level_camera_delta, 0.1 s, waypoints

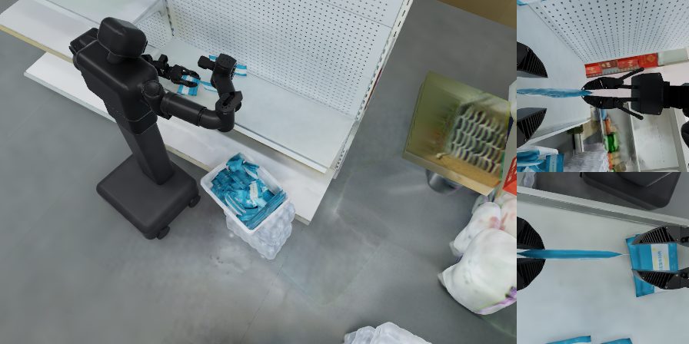R -162 1571 1309, -18 95 25, 36 -17 92, 8. L -287 1603 1368, 93 0 -37, -36 17 -91, 33. Camera 1715, 2 89 46, 100 -2 0

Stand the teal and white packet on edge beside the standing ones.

R501500501500500500492 L517502490500500500501
